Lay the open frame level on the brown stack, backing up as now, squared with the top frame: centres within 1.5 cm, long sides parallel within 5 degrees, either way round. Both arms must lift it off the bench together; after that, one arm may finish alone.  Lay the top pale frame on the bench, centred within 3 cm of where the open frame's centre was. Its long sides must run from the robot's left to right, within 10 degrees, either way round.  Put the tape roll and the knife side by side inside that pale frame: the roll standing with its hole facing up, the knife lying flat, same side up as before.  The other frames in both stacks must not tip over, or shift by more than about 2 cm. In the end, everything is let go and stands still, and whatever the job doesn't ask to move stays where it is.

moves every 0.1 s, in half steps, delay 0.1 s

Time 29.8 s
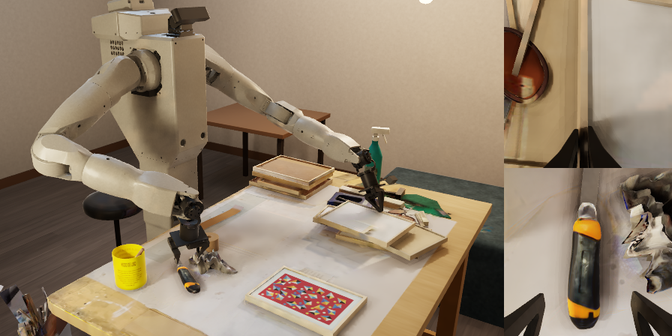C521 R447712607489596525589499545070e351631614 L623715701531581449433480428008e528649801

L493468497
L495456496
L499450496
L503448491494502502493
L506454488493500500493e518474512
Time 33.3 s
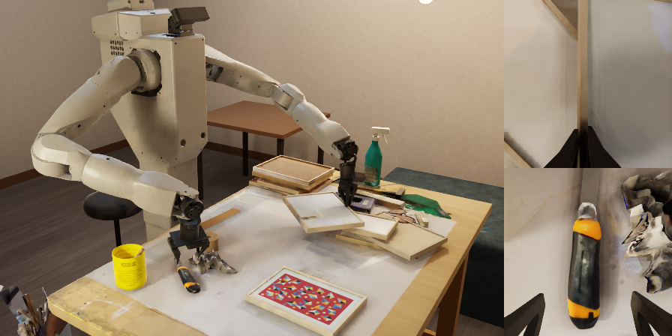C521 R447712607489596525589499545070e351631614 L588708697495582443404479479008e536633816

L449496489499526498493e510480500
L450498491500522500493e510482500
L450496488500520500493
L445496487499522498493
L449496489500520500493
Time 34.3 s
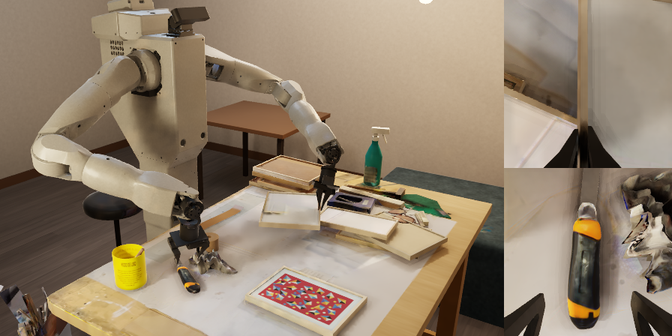C521 R447712607489596525589499545070e351631614 L561710694474582449403480517008e537630817

L444506485499522498493
L432508479498526501493
L425512476500532500493
L442510479500524500493
L442510477500524500493e496516473
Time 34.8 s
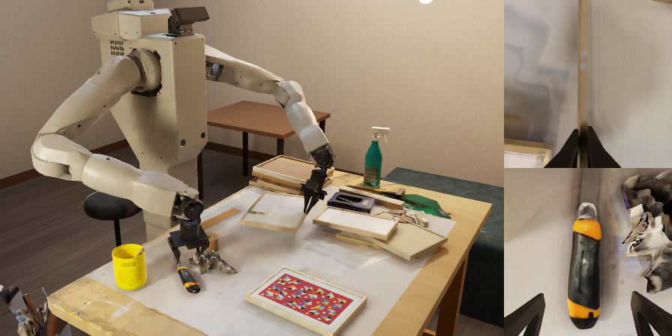C521 R447712607489596525589499545070e351631614 L547714693464582456409480538008e538630814

L440514480499526498493e497518471
L448518485500520500493
L445524491502516503493
L454524493501514502493
L463520492500512500493
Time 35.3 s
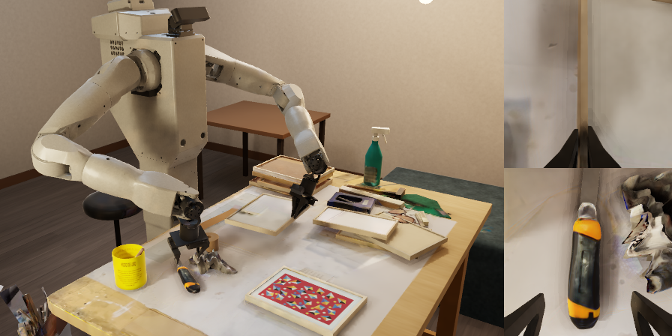C521 R447712607489596525589499545070e351631614 L536717690457582463417481553008e538632809

L467516494501510502493
L472518495501508502493
L479518495e490520492
L482520498503504501493e488522494
L480520499
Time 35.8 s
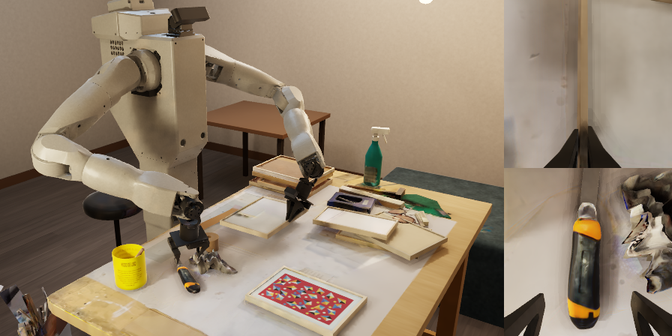C521 R447712607489596525589499545070e351631614 L532719689455582465421482559008e537634807

L481520501
L489516498
L493516497
L494514499
L492514498
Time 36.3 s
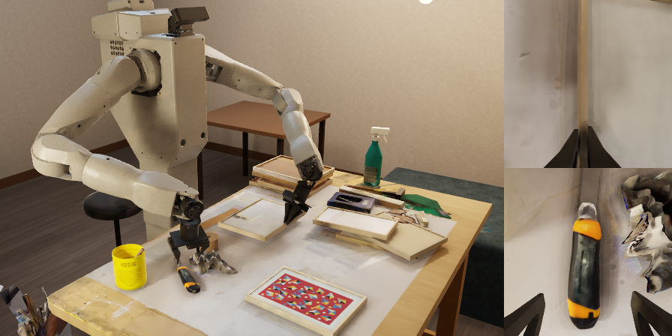C521 R447712607489596525589499545070e351631614 L530722689454582466422481560008e536636806

L492512498
L493510497
L493508497
L493506497
L492506496
L493506497
L494506499
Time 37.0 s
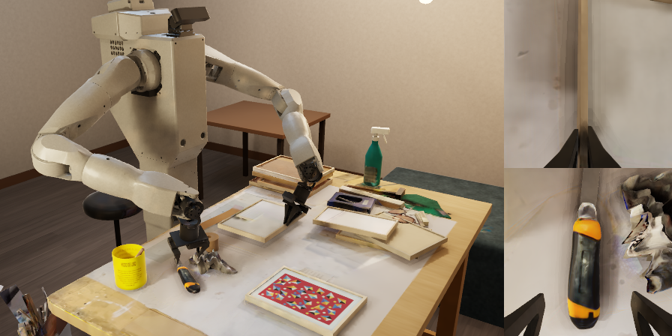C521 R447712607489596525589499545070e351631614 L530723689454582466422481560008e536637806

L496504501
hold
hold
hold
L498506501499502498493
L499512503
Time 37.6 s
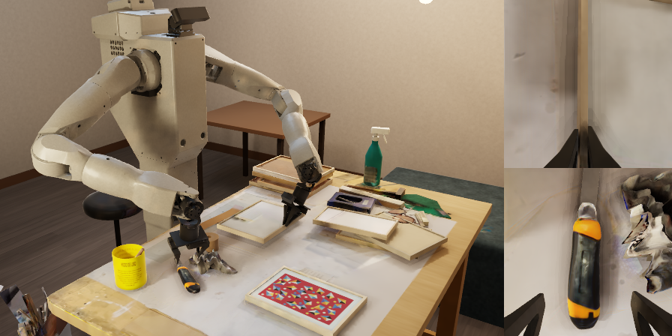C521 R447712607489596525589499545070e351631614 L529724689454582467422481560008e535637806

L498514504
L497514502
L498514501
L500510500
L498512501
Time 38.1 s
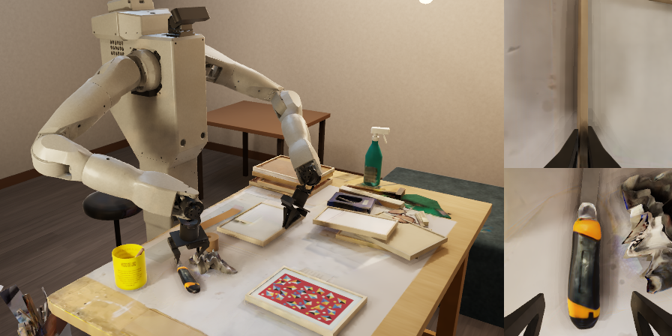C521 R447712607489596525589499545070e351631614 L529727689455583467422481560008e535638805

L498514501
L498516501
L499520503
L501522502
L499520503
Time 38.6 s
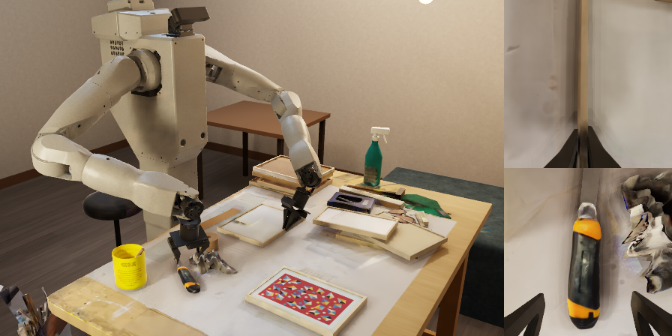C521 R447712607489596525589499545070e351631614 L529728689454582467423481560008e534639804

L497514502e490514500
L500500500
L500500500
L503502501
L504506502
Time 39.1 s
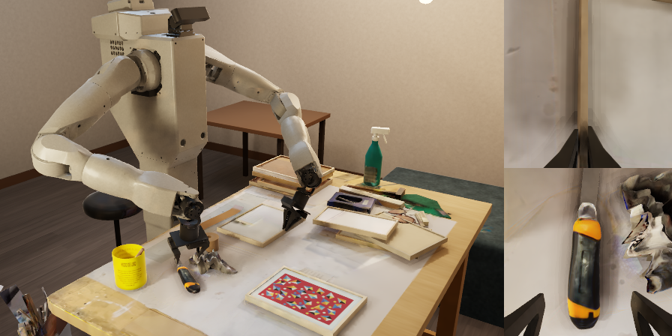C521 R447712607489596525589499545070e351631614 L529729689454582466423481561008e534640804

R499508498497498499500 L504506502500500500515
R501514497 L504504502500500500515
R497534499500498500494 L501492502502500499513
R497548499500500500494 L504482502
R492558503498500501489 L508450509
R491558508501500502492 L513424515
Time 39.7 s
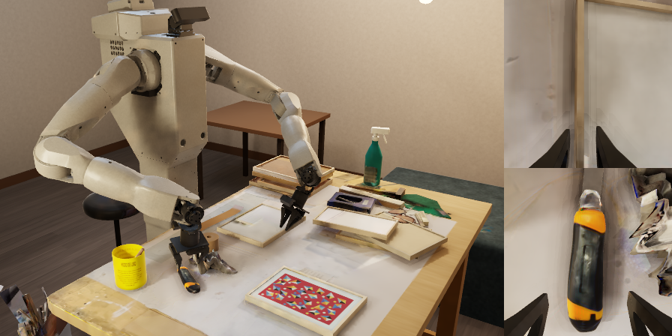C521 R447718605489597522589500546062e352634615 L527725688452581467424480562022e534639805

R494550509 L536414548
R496544508 L552416576
R497534507e506504501 L561442606
R495526506e503498498 L566462620502496496500e488462606
R497514499 L562474622e481468603
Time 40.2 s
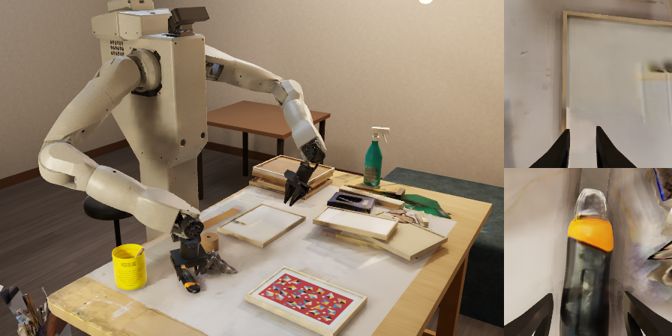C521 R446729608488596523589500546056e353638617 L534705700452581466424481562022e537628820

R506502491 L554484623
R504500492499500498494 L548482622
R499500496499500498494 L553478619
R499500498499500498489 L553476612
R499500498500500500489 L551476606
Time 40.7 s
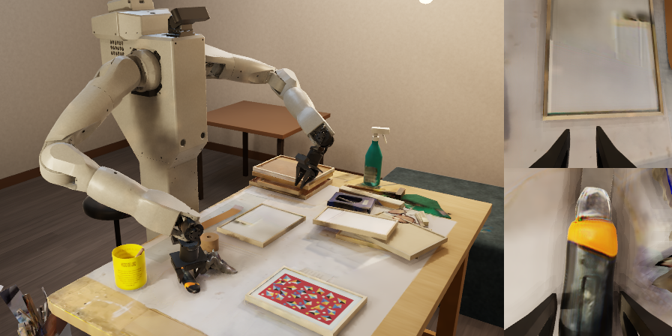C521 R446731608488597523589500546048e354638617 L545699727452581467424481562022e533620840

R499500498500500500489 L544478584
R502498499500502500489e503488491 L537482567e479484544
R500500500500500500494e503486491 L525490546e483494529
R502498499500500500494 L512504535
R501498497500500500494 L498516526
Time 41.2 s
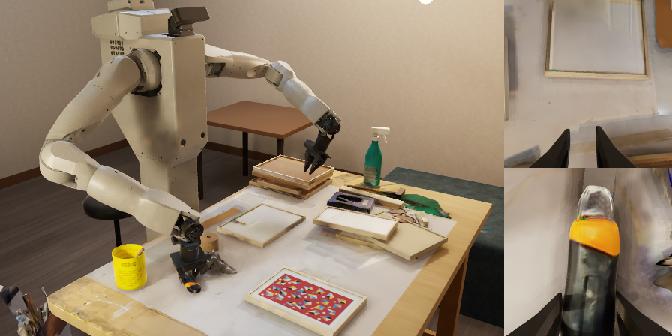C521 R446731607488597522589500546041e354637616 L555691742454582465422483561022e529614851

R500500500500500500505 L500514517
L501508509
L503506508
L503506508
L503506508
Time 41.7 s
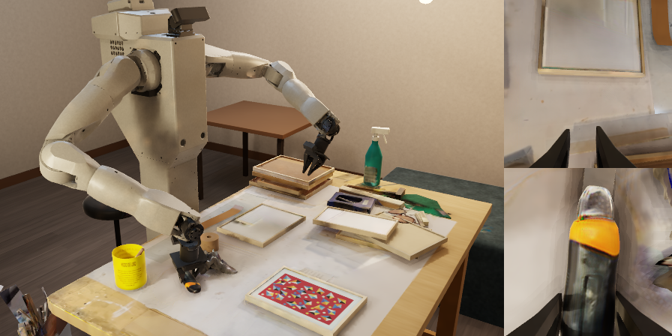C521 R446731608488597522589500546041e354637616 L554693743453582466423481561022e528614852

L502504506
L502504506
L501502504
hold
hold
hold
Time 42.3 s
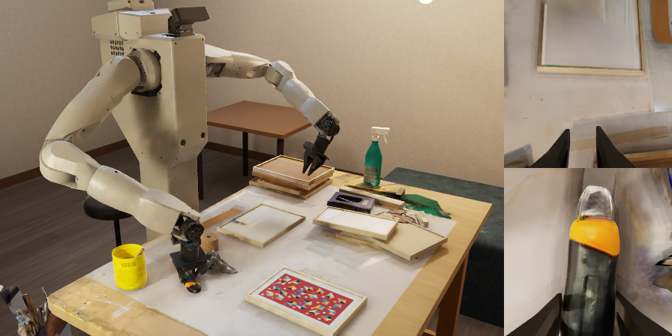C521 R446731608488597522588500547041e354636616 L554693744453582466423481561022e528614852

hold
R500488500
R500476500
R506450505500504500500
R517428515
R546426541498516497500
R563438563496530498500
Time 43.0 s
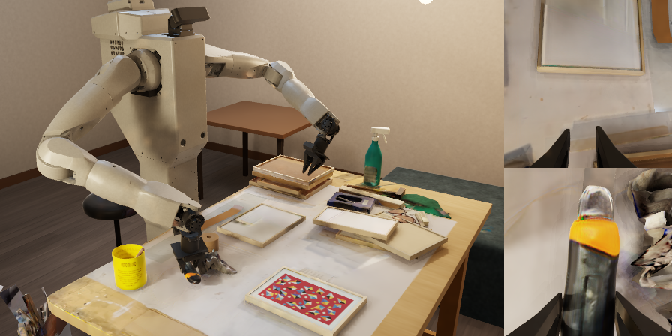C521 R448722611488596524591501542041e354634615 L554693744454582466423481561022e528614852

R570460583499534498500
R577476598503532498500
R578484599503532498500
R580484598501532497500
R581488597501530497500
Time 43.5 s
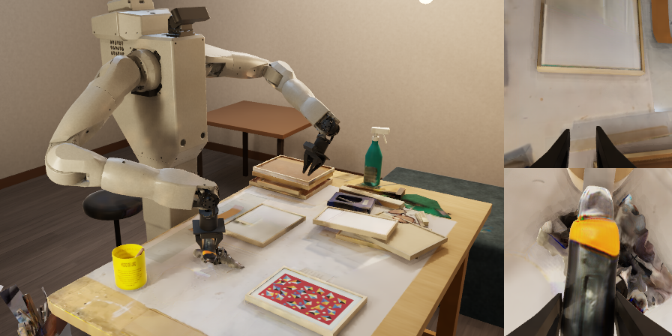C521 R464714630496597525599501511041e360640617 L554693744454582466423481561022e528614852

R581492600501528497500
R581494600501526497500
R579494601501524497500
R579496601501526497500
R581496600501526497500
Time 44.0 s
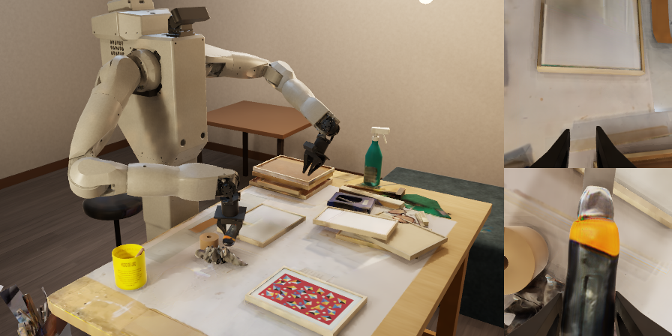C521 R482713653503597525599501484041e374652623 L554693744454582466423481561022e528614852

R582496601502528496500
R583498599502530496500
R579500596502534499500
R576502596502536499500
R577506598501536497500
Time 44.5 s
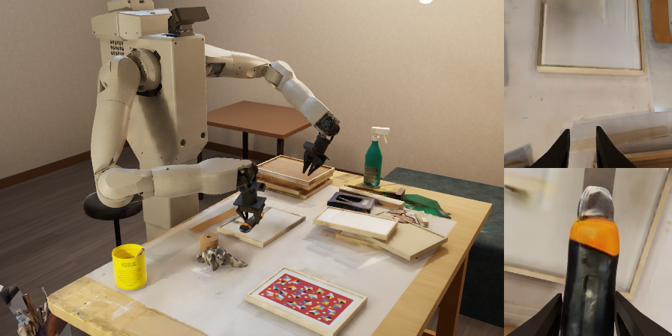C521 R501713676510597523590501456041e390665635 L554693744454582466423481561022e528614852

R577514598501534497500
R554528575502520499500
R533544558504512499500e520550588
R511548534503506501500e500540570
R501548512
